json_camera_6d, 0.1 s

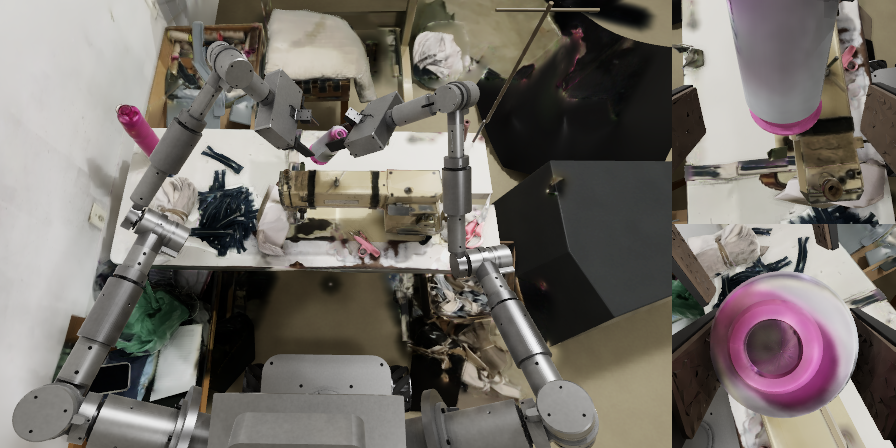R 4 -206 989, -70 10 71, 41 -76 51, 51. L -63 -210 1002, 51 35 79, -11 93 -34, 78. Camera 1207, -1 -37 -93
{"right": {"position": [0.004, -0.206, 0.989], "rotation": [-0.590, -0.646, -0.484, 0.409, -0.756, 0.511], "gripper": 0.051}, "left": {"position": [-0.063, -0.210, 1.002], "rotation": [0.854, -0.089, -0.512, -0.108, 0.933, -0.342], "gripper": 0.078}}

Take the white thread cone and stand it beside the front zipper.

{"right": {"position": [0.005, -0.204, 0.993], "rotation": [-0.589, -0.650, -0.480, 0.416, -0.753, 0.510], "gripper": 0.013}, "left": {"position": [-0.046, -0.202, 1.018], "rotation": [0.855, -0.084, -0.512, -0.110, 0.935, -0.338], "gripper": 0.078}}
